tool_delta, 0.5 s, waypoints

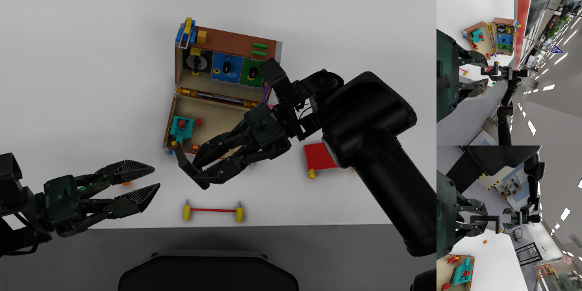R -23 659 68, -85 20 -48, -34 50 80, 18. L -99 630 52, 93 17 31, 36 -50 -79, 33. Camera 843, 2 98 17, 100 -2 0

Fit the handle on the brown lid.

R507500506501503499482 L500500500500500500501
